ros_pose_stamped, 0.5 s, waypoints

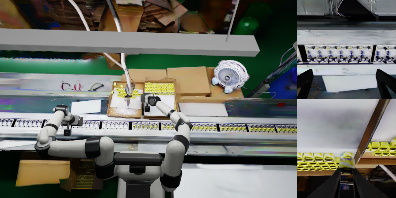R 591 -24 57, 61 4 -79, -4 100 1, 17. L 308 479 119, 0 1 -100, -1 100 1, 89. Camera -111 -29 1288, 48 -1 -88, 2 -100 2
right_pose: {position: {x: 0.5911, y: -0.0245, z: 0.0565}, orientation: {x: -0.017, y: 0.947, z: 0.013, w: 0.321}}
right_gripper: {position: 0.0174}
left_pose: {position: {x: 0.3075, y: 0.4786, z: 0.1192}, orientation: {x: -0.003, y: 1.000, z: 0.005, w: 0.002}}
left_gripper: {position: 0.0892}

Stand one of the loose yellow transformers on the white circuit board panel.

right_pose: {position: {x: 0.4546, y: 0.0050, z: 0.0676}, orientation: {x: 0.013, y: 0.948, z: 0.001, w: 0.318}}
right_gripper: {position: 0.0033}
left_pose: {position: {x: 0.3074, y: 0.4786, z: 0.1192}, orientation: {x: -0.003, y: 1.000, z: 0.005, w: 0.001}}
